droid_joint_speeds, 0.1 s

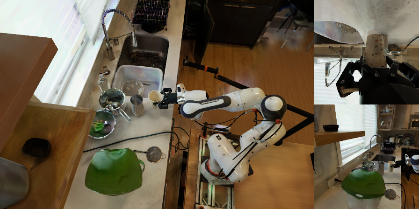R joints 36 -61 -90 -159 -4 195 -69, 433 -332 126, 91 -6 -41, 5 100 -2, 79. Camera 303 321 1197, 9 -49 -86, -98 -18 0

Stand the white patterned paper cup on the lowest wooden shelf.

[0.02, 0.03, -0.03, 0.00, -0.03, 0.02, 0.01, 0.07]
